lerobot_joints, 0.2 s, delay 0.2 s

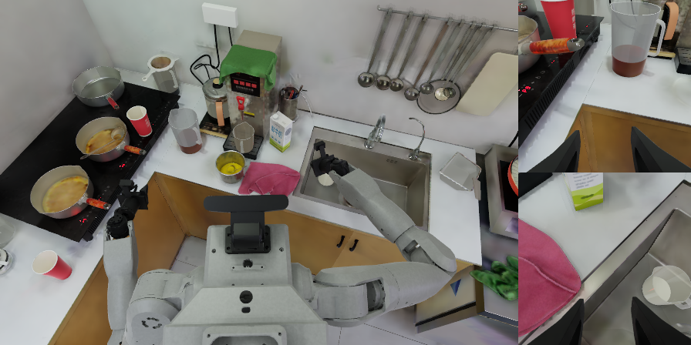R joints -26 -60 40 105 -69 -40 -11, 640 -283 345, 67 28 -69, 39 -92 0, 37. L joints -22 21 29 -127 26 41 17, 482 433 432, 94 -9 -32, -9 -100 1, 40. Camera -164 -28 1492, 55 0 -83, -2 -100 -1
{"right_j1.pos": -26.3, "right_j2.pos": -60.1, "right_j3.pos": 39.9, "right_j4.pos": 104.7, "right_j5.pos": -69.0, "right_j6.pos": -40.4, "right_j7.pos": -11.4, "right_grip.pos": 41, "left_j1.pos": -22.2, "left_j2.pos": 21.4, "left_j3.pos": 29.0, "left_j4.pos": -127.2, "left_j5.pos": 25.8, "left_j6.pos": 41.2, "left_j7.pos": 16.7, "left_grip.pos": 45}

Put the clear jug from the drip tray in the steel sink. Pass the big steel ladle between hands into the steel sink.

{"right_j1.pos": -33.2, "right_j2.pos": -55.6, "right_j3.pos": 44.4, "right_j4.pos": 106.2, "right_j5.pos": -73.2, "right_j6.pos": -45.1, "right_j7.pos": -17.1, "right_grip.pos": 42, "left_j1.pos": -20.9, "left_j2.pos": 28.7, "left_j3.pos": 33.3, "left_j4.pos": -122.3, "left_j5.pos": 30.4, "left_j6.pos": 42.3, "left_j7.pos": 20.2, "left_grip.pos": 45}
